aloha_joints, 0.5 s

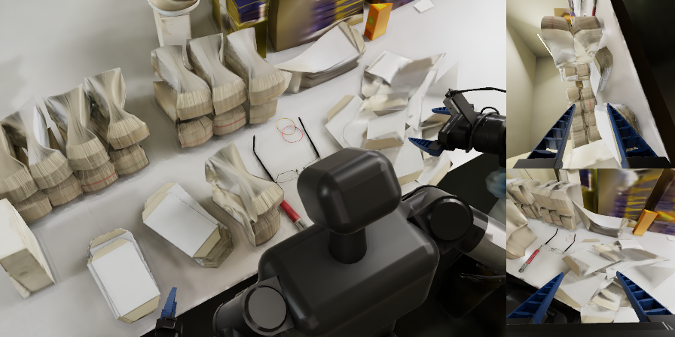R joints 50 -44 -70 -130 64 -66 52, 236 -409 180, 74 32 -59, 37 -93 -4, 101. L joints 69 38 28 -125 -26 -55 118, 177 308 107, 79 -57 -24, -16 18 -97, 58. Camera -317 385 1667, 39 -23 -89, -50 -87 0
[1.201, 0.667, 0.495, -2.189, -0.461, -0.953, 2.053, 0.57, 0.878, -0.763, -1.216, -2.276, 1.117, -1.144, 0.907, 1.00]

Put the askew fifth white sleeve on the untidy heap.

[1.049, 0.597, 0.230, -2.420, -0.916, -0.484, 1.877, 0.58, 0.878, -0.763, -1.216, -2.276, 1.117, -1.144, 0.907, 1.00]
